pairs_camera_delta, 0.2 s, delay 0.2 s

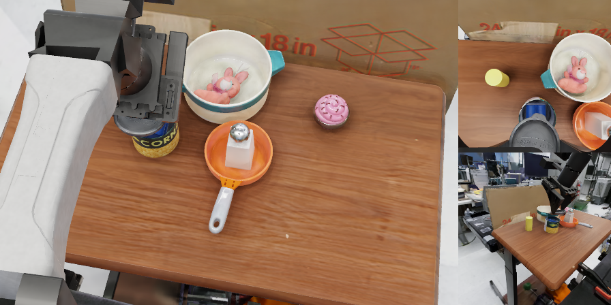R -110 -47 802, 7 -1 100, 99 12 -7, 62. Camera 798, 0 -46 -89

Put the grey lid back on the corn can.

position x=+2 y=-1 z=+8 rotation rx=+0.3 ry=+0.4 rz=+0.2 grip=-11
